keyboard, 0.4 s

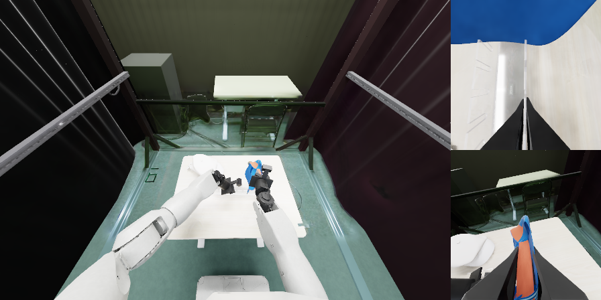R 183 644 429, 11 34 93, 98 14 -17, 20. L 56 860 425, 55 83 -1, -2 1 -100, 3. Base. Camera 912, 0 74 68, 100 0 0

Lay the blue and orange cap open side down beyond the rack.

R> d1 r12 w1 x20 L> x3
